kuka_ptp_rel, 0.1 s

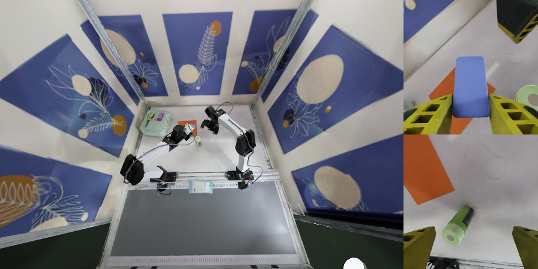R joints 32 108 99 -67 -10 55, 337 -62 148, 12 27 -95, -34 -89 -30, 89. L joints -36 72 43 -2 -7 22, 332 90 175, 76 -41 -50, -62 -70 -36, 36. Camera -166 -16 942, 51 1 -86, -2 -100 -2

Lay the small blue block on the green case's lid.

R: PTP_REL {A1 0.57, A2 -1.58, A3 -2.89, A4 2.44, A5 0.91, A6 -3.32}
R: GRIP(90.3)
L: PTP_REL {A1 2.49, A2 -0.64, A3 -0.52, A4 -0.11, A5 1.74, A6 0.25}
L: GRIP(0.0)
